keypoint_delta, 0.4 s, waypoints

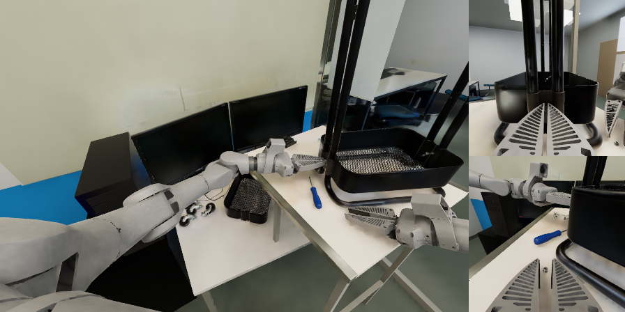R 322 525 378, -66 42 63, 69 0 72, 23. L 278 444 550, 100 7 2, 2 0 -100, 2. Base. Head 13 36. Camera 547, -5 58 81, 100 9 0

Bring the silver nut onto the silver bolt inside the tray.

R500501502504499505498499498 L500500500500500496500499505 B500500500 E500500
